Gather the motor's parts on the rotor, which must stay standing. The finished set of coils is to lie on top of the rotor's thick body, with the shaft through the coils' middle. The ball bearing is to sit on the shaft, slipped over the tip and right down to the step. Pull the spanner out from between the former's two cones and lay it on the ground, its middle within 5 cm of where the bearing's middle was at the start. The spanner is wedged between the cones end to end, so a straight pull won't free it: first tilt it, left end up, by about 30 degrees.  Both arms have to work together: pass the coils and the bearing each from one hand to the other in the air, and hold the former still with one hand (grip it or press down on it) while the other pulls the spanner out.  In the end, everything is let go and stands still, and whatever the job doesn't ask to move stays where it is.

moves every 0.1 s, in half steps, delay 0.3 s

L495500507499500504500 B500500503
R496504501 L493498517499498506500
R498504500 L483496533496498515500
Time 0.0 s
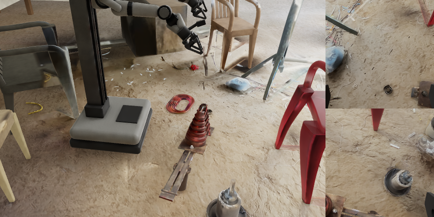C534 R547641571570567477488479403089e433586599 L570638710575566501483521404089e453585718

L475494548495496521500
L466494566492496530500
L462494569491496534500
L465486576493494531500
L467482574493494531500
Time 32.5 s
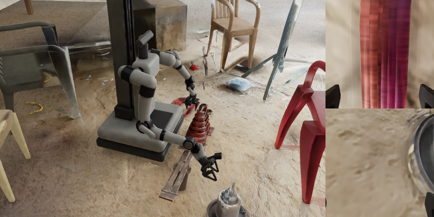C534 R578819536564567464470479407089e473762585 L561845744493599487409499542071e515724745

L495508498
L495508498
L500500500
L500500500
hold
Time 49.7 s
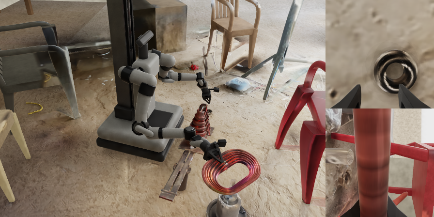C534 R573757500555515418507401487012e468755572 L597825741536593492483499402034e503754728

hold
R498510501 L502504499
R498518501 L502506499
R497538503 L502514499
R496554508501502502490 L499522498
R499572509 L498528494
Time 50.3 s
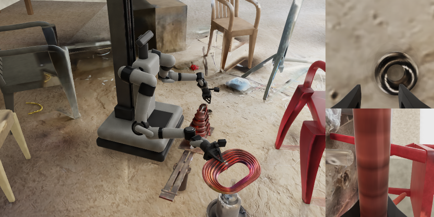C534 R573758501555514418508401489012e468756573 L598825741537593493483499401034e503754727

R501582508 L498530494
R502586506 L501530496
R499584504 L501532496
R501576502 L501530496
R501566497 L501528496
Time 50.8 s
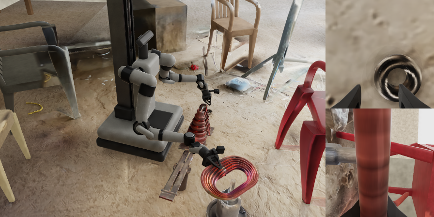C534 R572773502555513417509401490012e470758577 L598830741537593493483499401034e505755726

R502546495 L499526496
R504528494 L499526498
R507520495 L499526498
R503526497 L499524498
R503526497 L499520496
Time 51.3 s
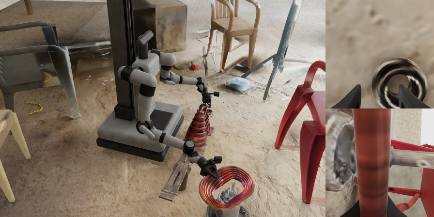C534 R572789502555514418510401490012e474759581 L599836740537593493483499401034e507755724

R506522494 L499518498
R507516491e529500515 L497514499
R507510491e527502516 L497512499
R509504495 L499508498
R511504500 L497508497
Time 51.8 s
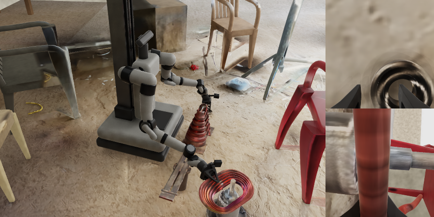C534 R572796501555515418510401489012e479758582 L599840740537593493483499401034e508755723

R506502500 L497506497
L497506497
L497504497
L497504497
L496506499
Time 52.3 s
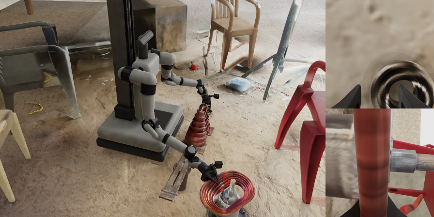C534 R573796501555514418509401489012e482758583 L599840740537593493483499401034e508755723

L497504499
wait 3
R502502499500500500540 L500504500
R502502499500500500540 L500508500
R500504500500500500540 L497514499
R496510501501500502540 L496518501
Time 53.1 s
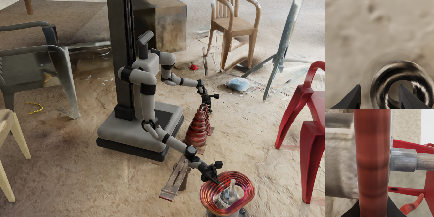C534 R573796501555514417508401489018e482758583 L599840740537593493483499401034e509755722

R494514502501500502537 L500520500
R495514504501500502523e504510518 L502520499
R497512503501500502508e505510519 L504512499499498498466
R498516505 L504506501500498500466
R499520509 L500500500500498500478
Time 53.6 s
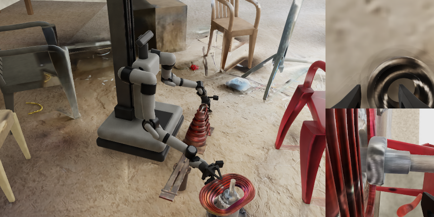C534 R574793500555511417507401491088e482758583 L597844740536593493483499401034e509756722

R499512504 L499500503502500499478
R500500500 L500500500500500500478 B500500500
R500500500 L500500500 B500500500
hold
hold
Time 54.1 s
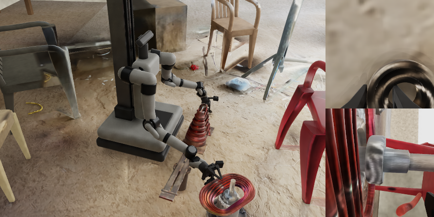C534 R573795500555513417508401489089e483759585 L598844739536593492483499402023e509756721

hold
R494500506 L501490502
R489502517 L502480499
R474504535 L503458503
R465508549 L506438511
